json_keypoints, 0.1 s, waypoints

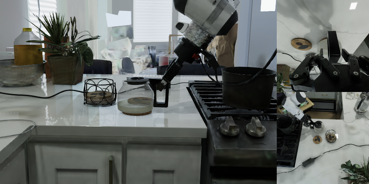R 656 -73 90, 43 38 -82, -67 74 0, 55. Camera -112 653 295, 75 -62 -21, -64 -77 1
{"arm": {"points": [604.3, -118.8, 188.4, 680.8, -100.8, 90.2, 630.4, -45.0, 90.0]}}

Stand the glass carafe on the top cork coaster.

{"arm": {"points": [583.5, -137.0, 237.6, 659.6, -117.8, 139.3, 608.6, -62.2, 139.6]}}
